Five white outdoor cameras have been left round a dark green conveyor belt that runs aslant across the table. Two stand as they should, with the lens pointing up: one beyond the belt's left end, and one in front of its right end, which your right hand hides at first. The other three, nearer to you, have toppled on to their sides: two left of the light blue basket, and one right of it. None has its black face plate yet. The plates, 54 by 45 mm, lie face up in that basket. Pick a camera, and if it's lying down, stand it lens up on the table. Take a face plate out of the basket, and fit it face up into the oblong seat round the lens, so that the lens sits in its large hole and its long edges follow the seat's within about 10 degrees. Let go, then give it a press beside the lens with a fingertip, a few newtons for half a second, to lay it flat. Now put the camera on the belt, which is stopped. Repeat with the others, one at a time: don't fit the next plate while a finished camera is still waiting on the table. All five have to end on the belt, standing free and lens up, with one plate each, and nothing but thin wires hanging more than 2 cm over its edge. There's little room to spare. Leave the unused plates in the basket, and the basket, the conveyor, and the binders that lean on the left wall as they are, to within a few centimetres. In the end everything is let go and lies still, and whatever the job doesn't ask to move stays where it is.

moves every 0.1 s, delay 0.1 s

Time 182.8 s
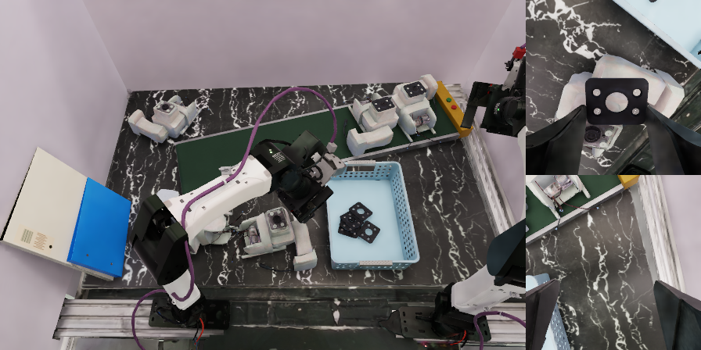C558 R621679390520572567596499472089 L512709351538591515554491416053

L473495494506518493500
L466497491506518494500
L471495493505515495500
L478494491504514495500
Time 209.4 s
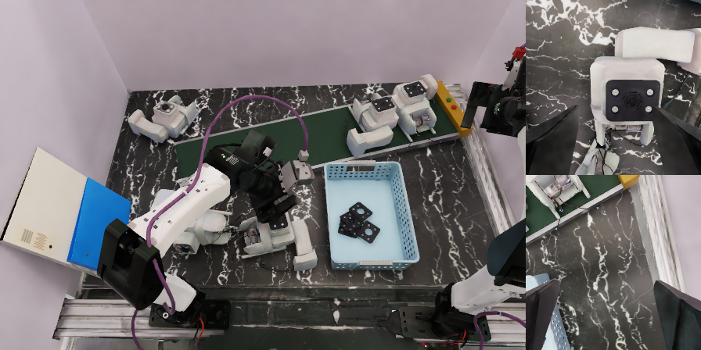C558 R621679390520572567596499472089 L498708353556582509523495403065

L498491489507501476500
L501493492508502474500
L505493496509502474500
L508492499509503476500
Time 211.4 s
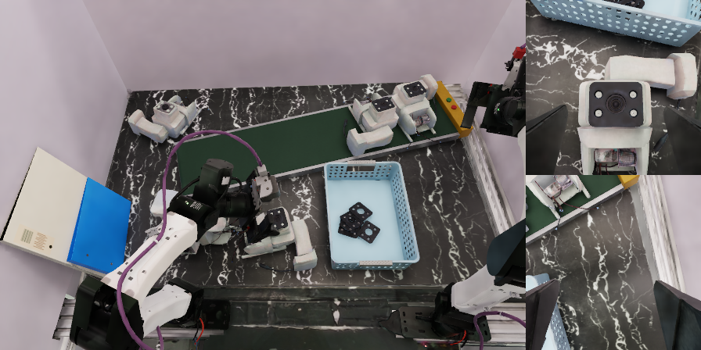C558 R621679390520572567596499472089 L497708349586549517521498402088

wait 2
L502505501
L503510501
L506516502
L506521502
L507521502
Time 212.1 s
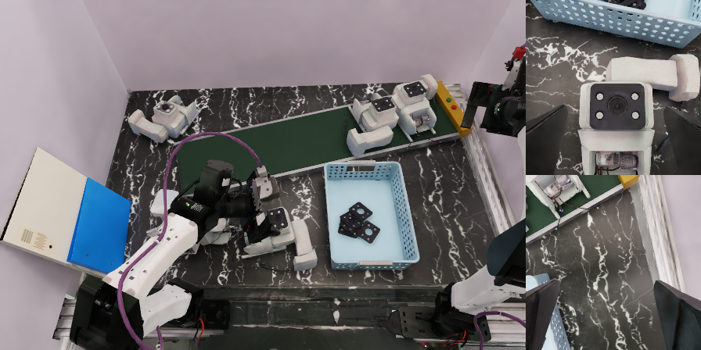C558 R621679390520572567596499472089 L498710349586547518521499402088

L506519504
L505516505500497502500
L503512506500497502500
L502513505500497502500
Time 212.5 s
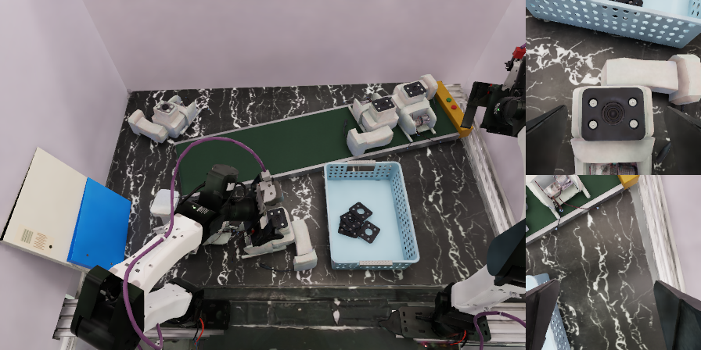C558 R621679390520572567596499472089 L500714348587547516520497402088

L501514506500497503500
L501517505500497503500
L501516505499497503500
L500513505500497503500
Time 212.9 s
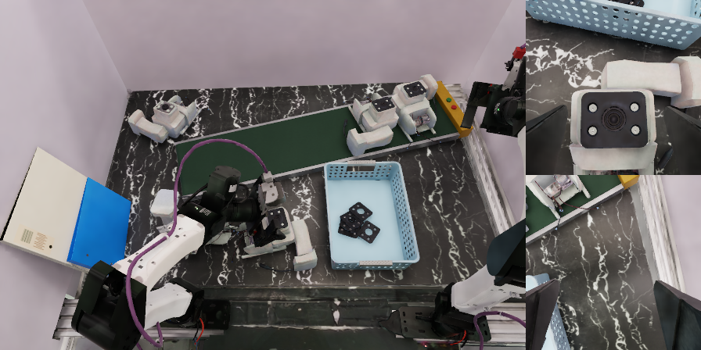C558 R621679390520572567596499472089 L501716349587546516520498402088

L499510505500497503500
L499509504500497503500
L498509503499497503500
L498510503499497504500
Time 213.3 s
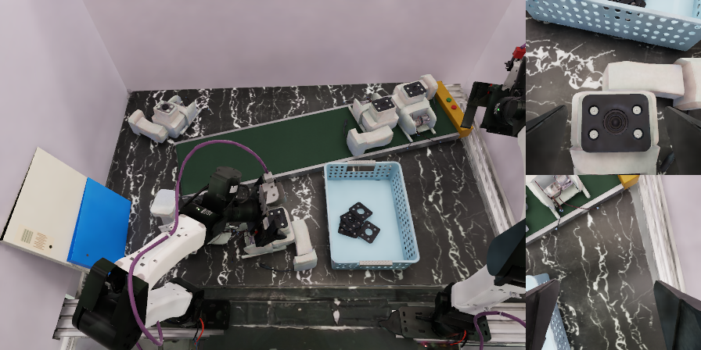C558 R621679390520572567596499472089 L501716349587546517520498402088

L498509502499498503500
L498506502500498503500
L499503501
hold
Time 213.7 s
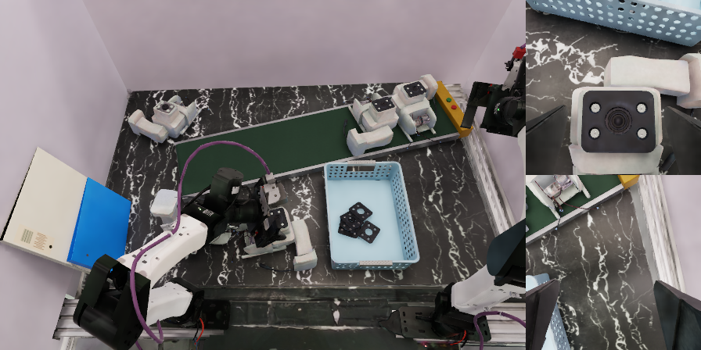C558 R621679390520572567596499472089 L501718350585549518522498403088

hold
hold
hold
L500499499500501499460
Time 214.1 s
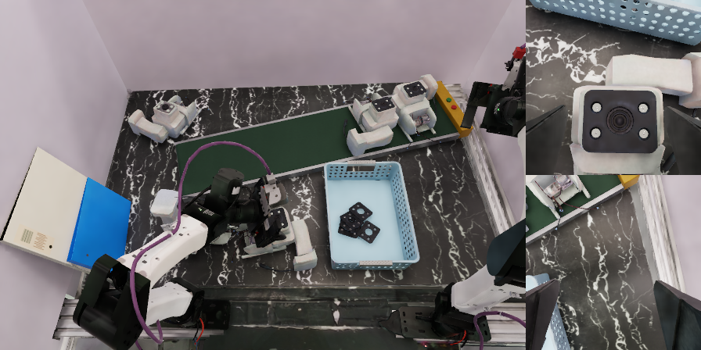C558 R621679390520572567596499472089 L501719350585549519523498403088

L500499499500501499460
L500499500500501499460
L500499500500501499460
L500499499500501499460
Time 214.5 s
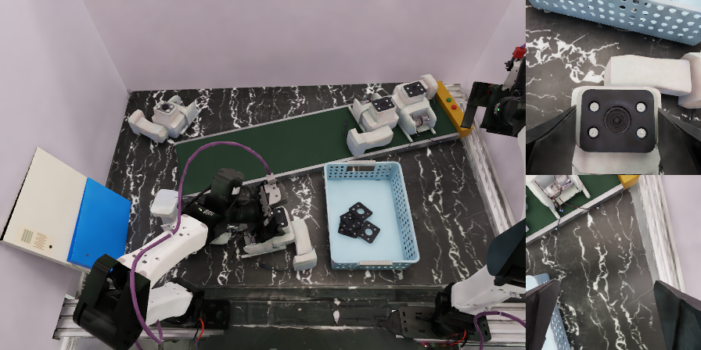C558 R621679390520572567596499472089 L501719350585549519523498403065

L501499499500501499460
L502495498
L503491497
L504482496
L506473495
L507457497500497499490
L509441502501494499490
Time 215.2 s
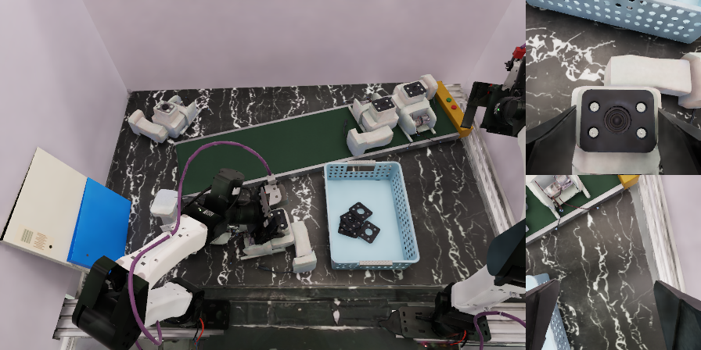C558 R621679390520572567596499472089 L501718348584551517522496403065

L508426514504488498490
L506421522504484497490
L502424530503478498490
L499428535501474499490
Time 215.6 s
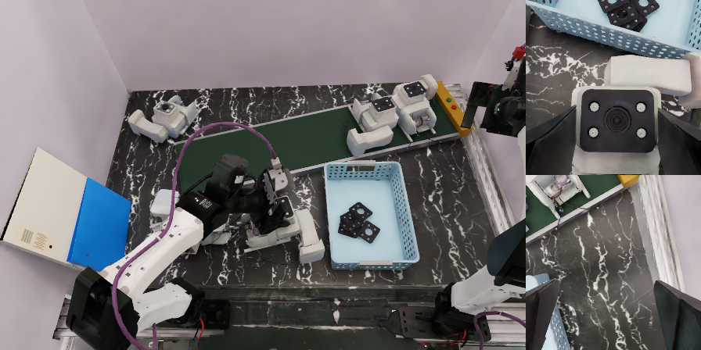C558 R621679390520572567596499472089 L504702351583550524529497404065

L499434541501471499490
L500439546501469499490
L501448550501468499490
L501452553502468499490
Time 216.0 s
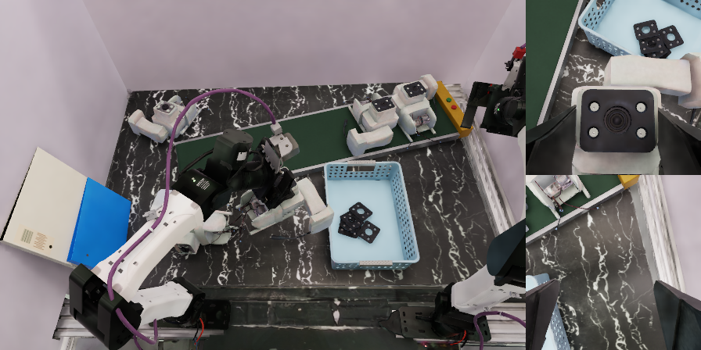C558 R621679390520572567596499472089 L505685361575552542550498413065

L503456555503468498490
L503459556504469497490
L502464545505474496490
L504468545506475496490
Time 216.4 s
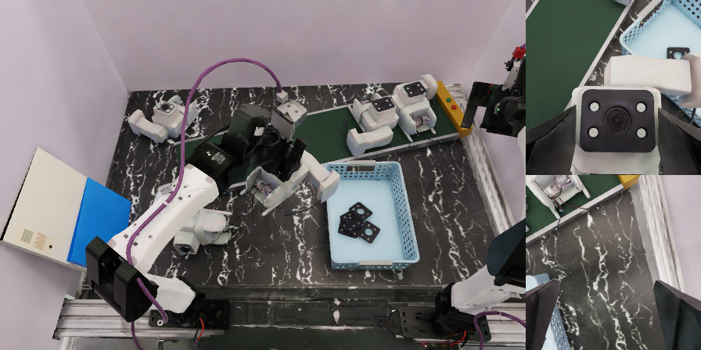C558 R621679390520572567596499472089 L507680375560556557570498428065

L505469546507475496490
L507469544508477495490
L508471548509477495490
L507474549509476495490
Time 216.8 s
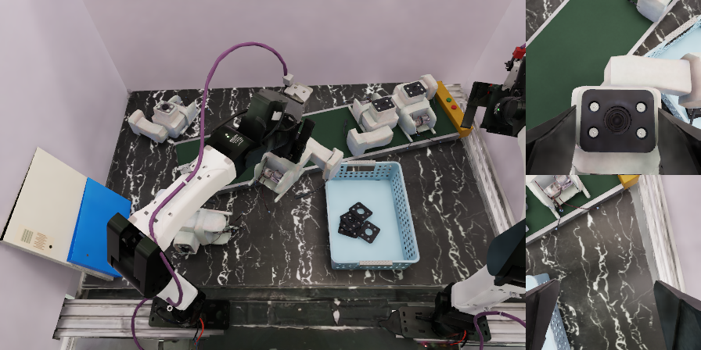C558 R621679390520572567596499472089 L509680386548558566581500442065

L509471550510477494490
L511474551510477494490
L511478551510477494490
L511478551511477494490
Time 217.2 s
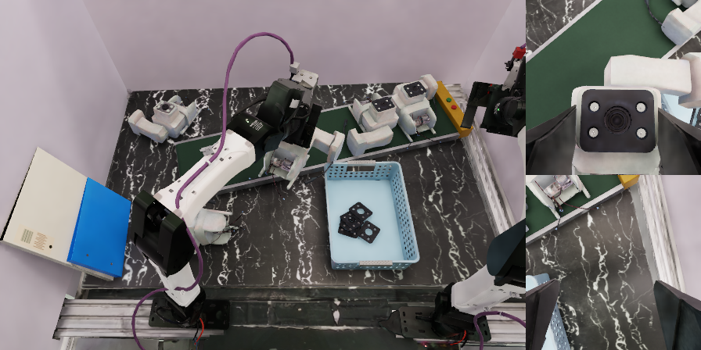C558 R621679390520572567596499472089 L512683398535559573590502456065

L511482551511477494490
L510483550511477495490
L511483550511477495490
L511485549511477495490
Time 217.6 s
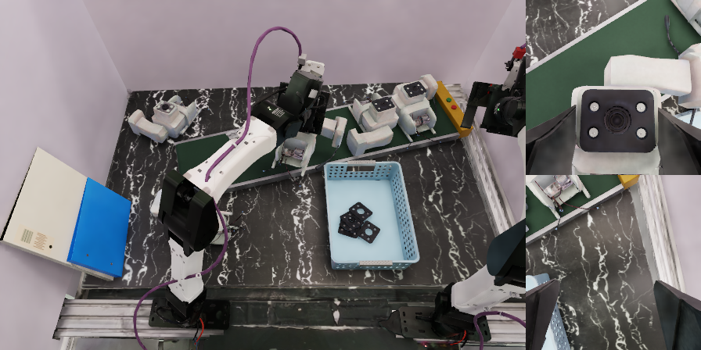C558 R621679390520572567596499472089 L517688411522559578596503471065

L509487545511479495490
L505488538510480496490
L501484529509483496490
L500480525509485496490
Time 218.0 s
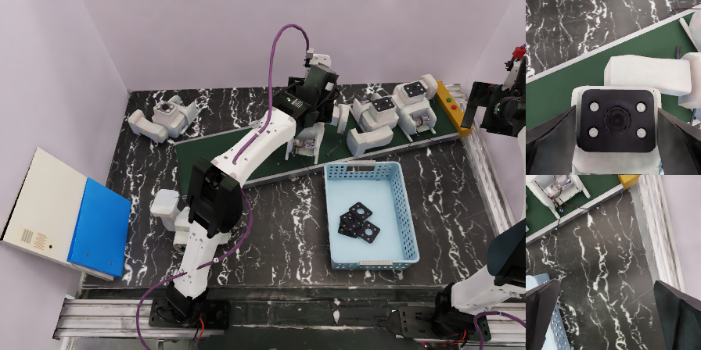C558 R621679390520572567596499472089 L522694423511557581599504484065

L499476521510487496490
L499475520510488496490
L498476518510488497490
L498477516509489497490
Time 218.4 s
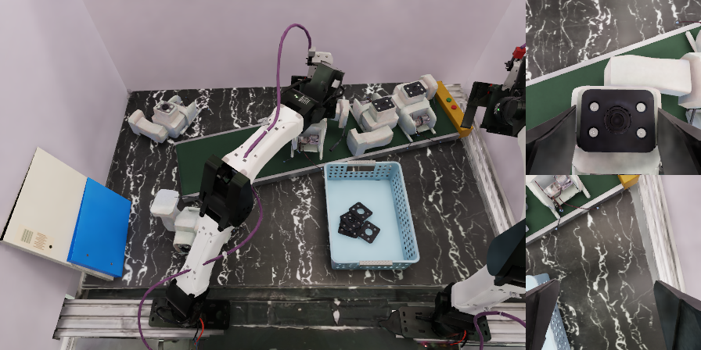C558 R621679390520572567596499472089 L523697428506557582600503491065

L496477513509490497490
L496477512508491497490
L496476512509491497490
L497475514509490497490
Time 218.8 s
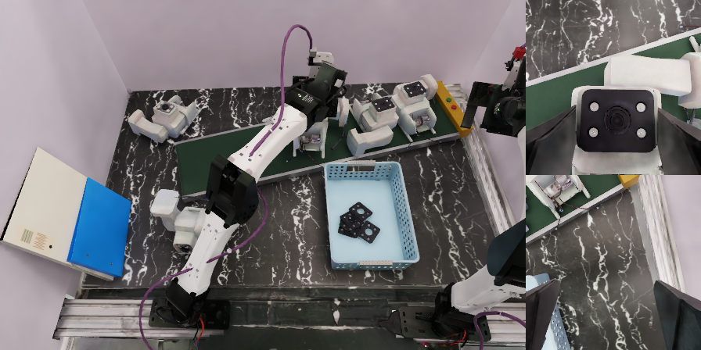C558 R621679390520572567596499472089 L524699430503557582600504494065

L496475512509491497490
L495474509509492498490
L493474506509492498490
L493471506509493498490
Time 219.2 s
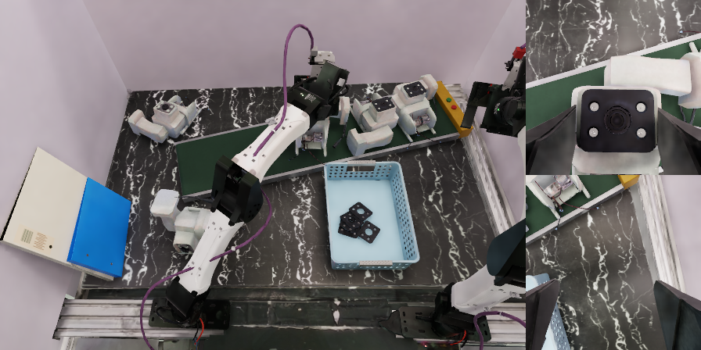C558 R621679390520572567596499472089 L525700432502557582600503495065

L493471506509493498490
L494471506509493497490
L495472505509494497490
L496475504508495497490
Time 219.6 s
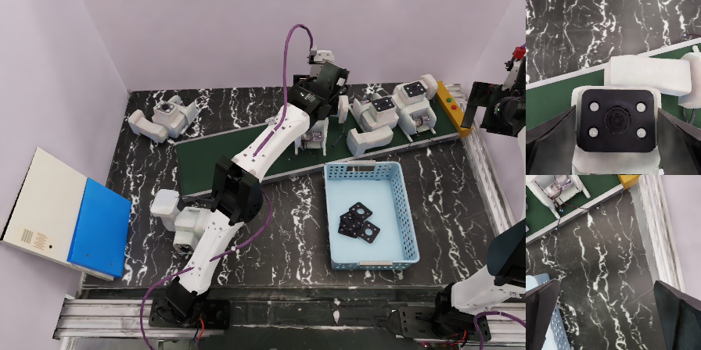C558 R621679390520572567596499472089 L524699433499555583600504498065

L498479503506497498490
L499481501505498498490
L500483500503499498490
L500488500
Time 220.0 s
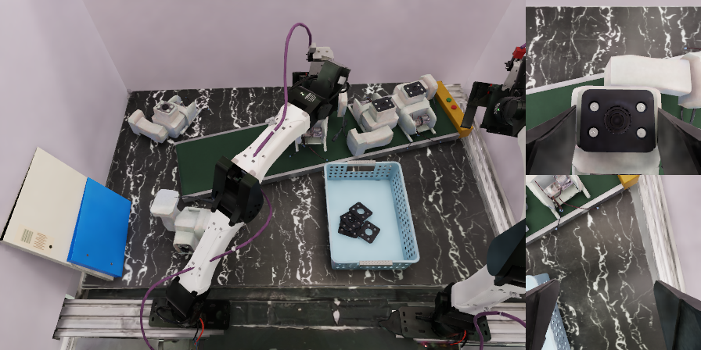C558 R621679390520572567596499472089 L523696434496551586600503502065

L500491499
L499499499
L499506498
L499506498
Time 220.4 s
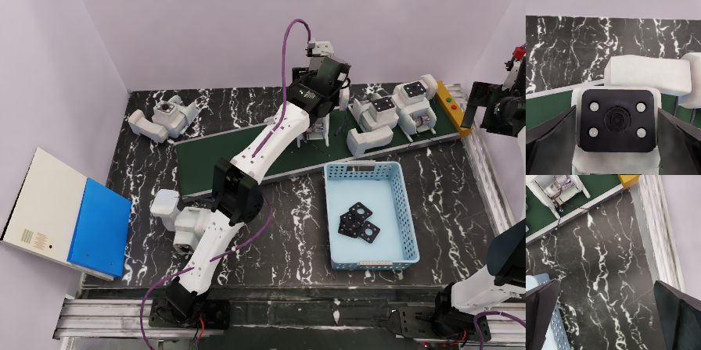C558 R621679390520572567596499472089 L524692434497549587600501503065

L499505498
L499504499
L500503499
L500503500
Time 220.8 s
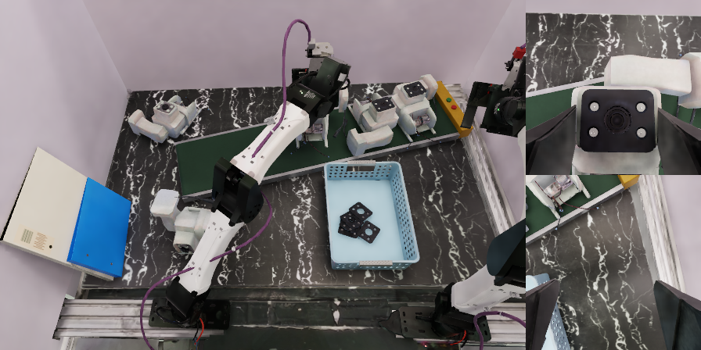C558 R621679390520572567596499472089 L523692434497550587600502503065

L501502500
L501502500
L501502500
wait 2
L501505501
L501509501
L501518502
L501525502501501500490
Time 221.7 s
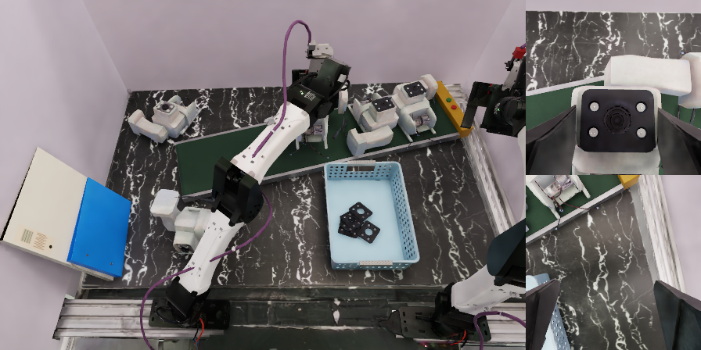C558 R621679390520572567596499472089 L523695433496551586600503503065

L501523503503500499490
L502516505505500497490
L503501507507500496490
L503496507508500496490
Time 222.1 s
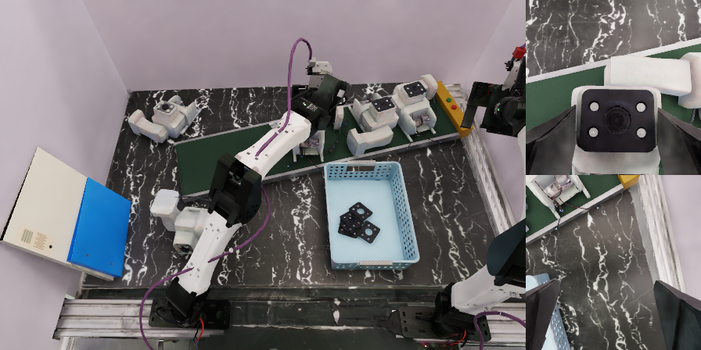C558 R621679390520572567596499472089 L522708432495554584600506502065

L502497505506500497490
L501500504505500498490
L500499504504500499490
L499501502503500499490
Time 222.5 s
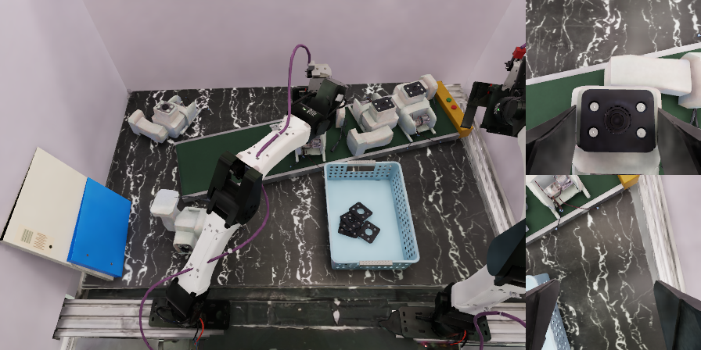C558 R621679390520572567596499472089 L523710434496551586600503503065

L498503501
L497505500
L498505500
L498507499
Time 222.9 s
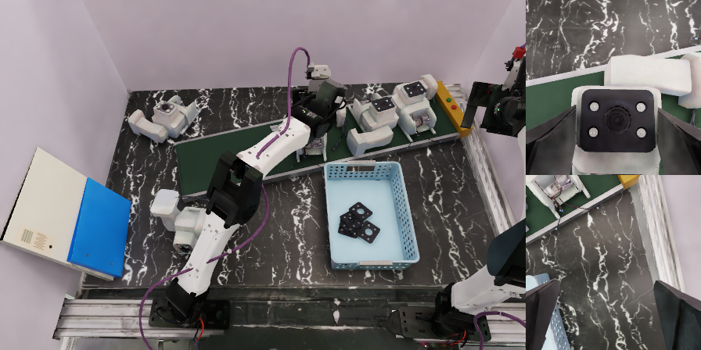C558 R621679390520572567596499472089 L524710434497550587600501503065

L497508499
L497508499
L496507498
L496507498499501503490
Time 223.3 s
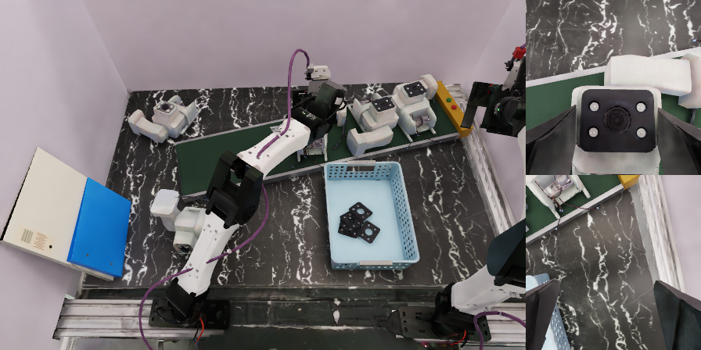C558 R621679390520572567596499472089 L524711435497549587600500503065

L496506498499501503490
L496506497499501503490
L496506497499501503490
L496506497499501503490
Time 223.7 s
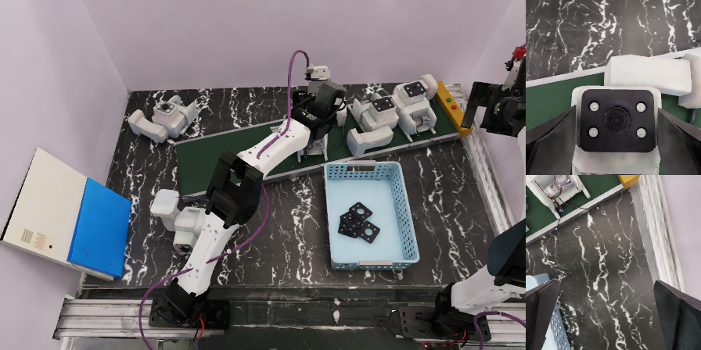C558 R621679390520572567596499472089 L524711435498548588600500503065

L496506498499501503490
L497506498498501504490
L497506498498500504490
L497506498498500503490
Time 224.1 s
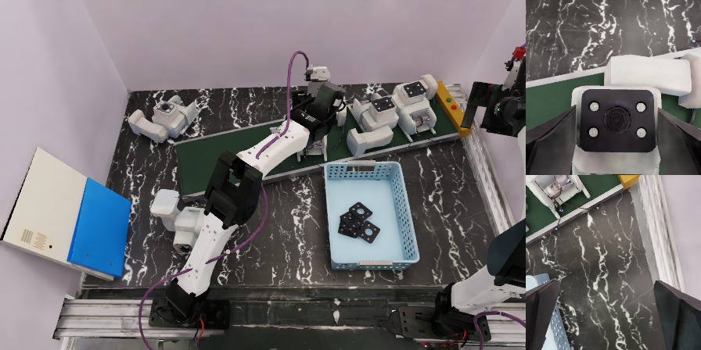C558 R621679390520572567596499472089 L524711434498547588600500502065

L497506499498500503490
L497506499498500503490
L497506499498500503490
L497505499498500502490
L497505499498500502490
L497505499
L498505499
L497505499
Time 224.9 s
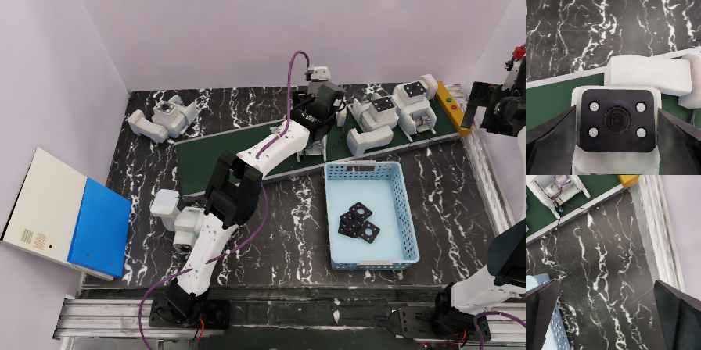C558 R621679390520572567596499472089 L524711434498547588600501502065

L498505499
L498505499
L498505499
L498505499
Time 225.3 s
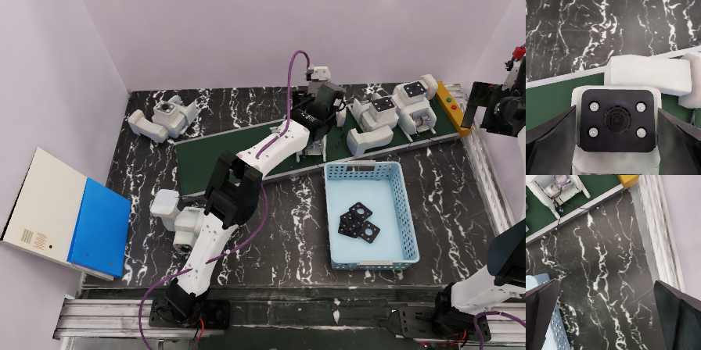C558 R621679390520572567596499472089 L524711434498548588600501502065

L498505499
L498505499499499501526
L498505499499499501526
L499505499499499501525
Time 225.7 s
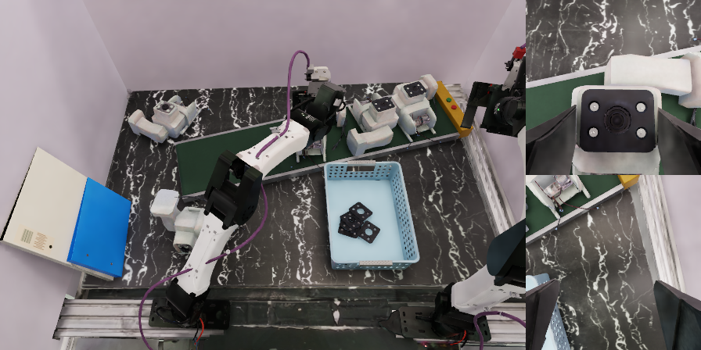C558 R621679390520572567596499472089 L523712434497549587600503501075

L504498504502499497500
L507495506504499495500
L508494506505499495500
L508494506504499495500
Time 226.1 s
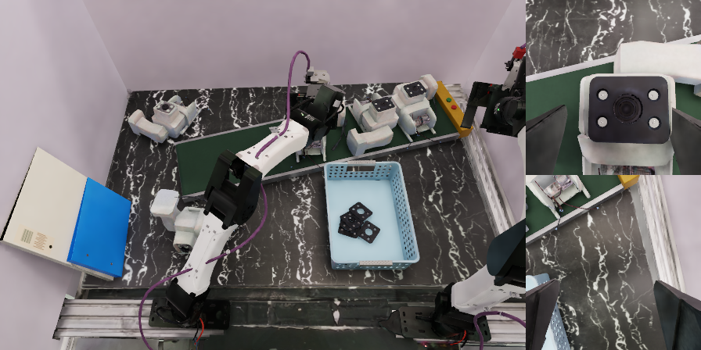C558 R621679390520572567596499472089 L521714432495552585600507501089

L507492505504500496500
L506491502503500496500
L505484498502500497500
L504478495
